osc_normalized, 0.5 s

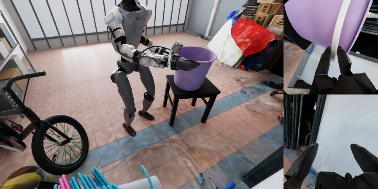R 476 -144 913, 98 11 16, 6 -95 30, 83. L 116 343 706, 91 28 -31, 25 21 94, 15. Camera 618 -656 1147, -49 61 -62, 77 63 0

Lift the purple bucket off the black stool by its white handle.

[0.000, 0.000, 0.000, 0.000, 0.000, 0.000, -1.00, 0.167, 0.142, 0.727, 0.343, -0.355, -0.080, 0.67]
